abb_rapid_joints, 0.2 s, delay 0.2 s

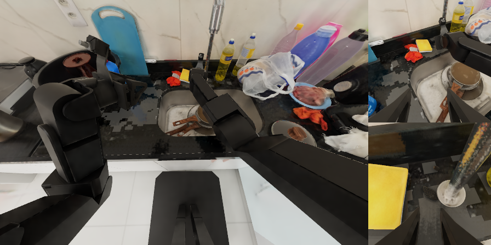R joints -45 -9 26 -49 -10 -37 42, 786 -69 51, 77 -16 -62, -20 -98 0, 25. L joints 12 -21 0 138 38 -1 -79, 481 165 254, 80 -45 -40, -49 -87 -1, 45. Torso joints 27. Base. Camera 217 23 470, 50 0 -87, -1 -100 -1
T_ROB_R: MoveAbsJ [-44.8,-9.1,26.1,-48.7,-10.1,-37.3,41.6], vmax, fine, tool0;
T_ROB_R: g_MoveTo 24.5;
T_ROB_L: MoveAbsJ [12.2,-20.7,-0.5,137.8,38.4,-1.5,-78.7], vmax, fine, tool0;
T_ROB_L: g_MoveTo 45.1;
Set_torso [27.5];
Set_base [0.0,0.0,0.0];

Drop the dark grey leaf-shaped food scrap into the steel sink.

T_ROB_R: MoveAbsJ [-44.8,-9.1,26.0,-47.8,-10.0,-37.2,40.8], vmax, fine, tool0;
T_ROB_L: MoveAbsJ [11.7,-20.7,-0.5,137.8,38.4,-2.5,-77.7], vmax, fine, tool0;
T_ROB_L: g_MoveTo 45.3;
Set_torso [30.8];
Set_base [0.1,0.0,0.0];
